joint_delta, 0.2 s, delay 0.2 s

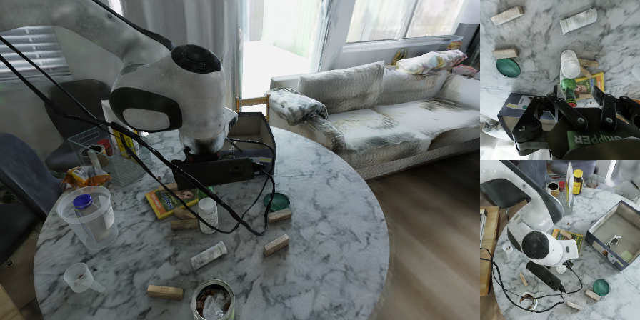R joints 22 17 -47 -121 43 132 -103, 560 -183 163, 20 23 -95, -76 65 0, 68. Camera 222 -526 570, 67 47 -58, 58 -82 1

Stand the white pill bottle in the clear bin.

R463560544494579532434499
